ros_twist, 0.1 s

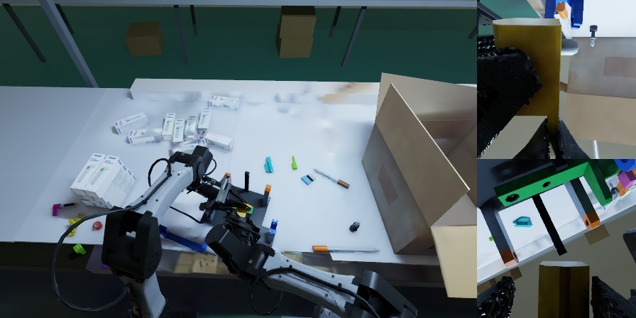R 279 6 165, 88 2 -48, 22 87 44, 55. L 298 -2 213, -22 -88 -42, 97 -22 -5, 6. Camera -53 -8 872, 62 3 -78, 4 -100 -1

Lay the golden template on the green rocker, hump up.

right_twist: {linear: {x: 0.000, y: 0.000, z: 0.000}, angular: {x: 0.00, y: 0.00, z: 0.00}}
right_gripper: {position: 0.055}
left_twist: {linear: {x: 0.000, y: 0.000, z: 0.000}, angular: {x: 0.00, y: 0.00, z: 0.00}}
left_gripper: {position: 0.000}
